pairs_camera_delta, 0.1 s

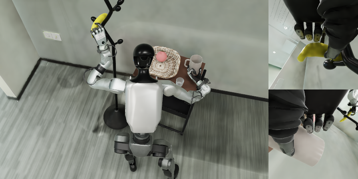R 410 -149 1633, 35 -89 28, 93 32 -17, 64, tips -20 -67 135, -25 -152 133, -3 -86 83, 11 -91 81, 23 -97 75. L -215 -359 1388, -26 -87 43, -9 -42 -90, 29, tips 4 80 135, 4 124 137, 9 90 84, 21 92 80, 32 98 73. Camera 2098, 0 -55 -83

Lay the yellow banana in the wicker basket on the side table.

R: position x=-2 y=+1 z=+2 rotation rx=-0.1 ry=-0.3 rz=-0.5 grip=-36 thumb thumb_x=+0 thumb_y=+0 thumb_z=+0 index index_x=+0 index_y=+0 index_z=+0 | L: position x=+0 y=+0 z=+0 rotation rx=+0.0 ry=-0.1 rz=+0.0 grip=-29 thumb thumb_x=+0 thumb_y=+0 thumb_z=+0
